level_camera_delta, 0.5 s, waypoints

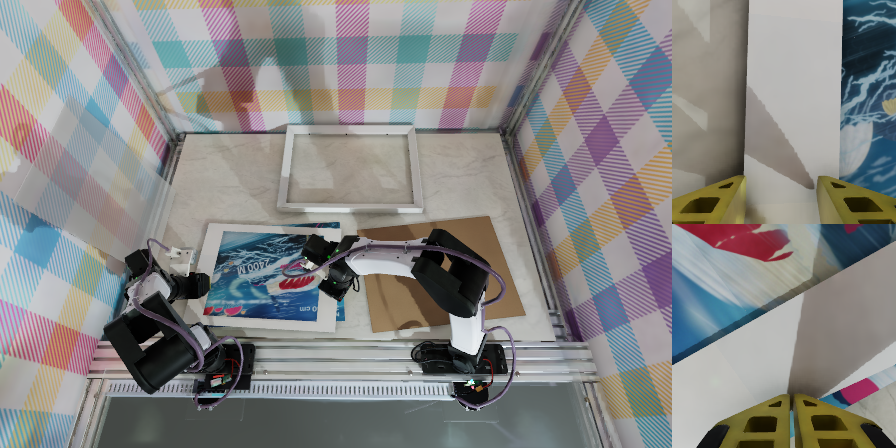R -25 944 352, -12 99 9, 53 -1 85, 0. L -406 943 367, 12 89 45, 99 -12 -3, 35. Camera 960, -2 86 50, 100 3 0

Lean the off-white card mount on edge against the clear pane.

R513520490495501494500 L533464483504501479499
